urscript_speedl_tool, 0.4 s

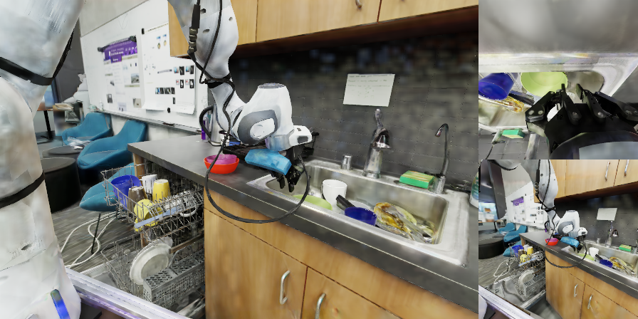R 168 292 718, 25 93 28, -71 -1 70, 32. Camera 296, 1 27 96, 100 -3 0

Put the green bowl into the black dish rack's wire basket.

speedl(in_tool([0.000, -0.001, 0.001, 0.00, 0.00, 0.00]), a=5)
rq_move(162)
